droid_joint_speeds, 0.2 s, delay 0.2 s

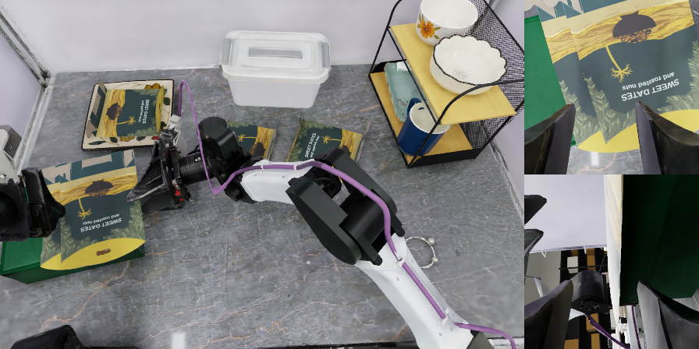R joints 46 148 100 38 -58 82, 283 228 102, -26 96 -8, 1 -8 -100, 56. L joints 18 46 46 -45 13 12, 226 351 189, 72 1 -69, 2 -100 0, 48. Camera -2 -8 707, 49 1 -87, 0 -100 -1

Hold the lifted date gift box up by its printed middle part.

[0.00, 0.01, 0.01, 0.00, -0.02, 0.00, 0.34, 0.00, -0.01, 0.02, -0.01, 0.00, -0.01, 0.43]
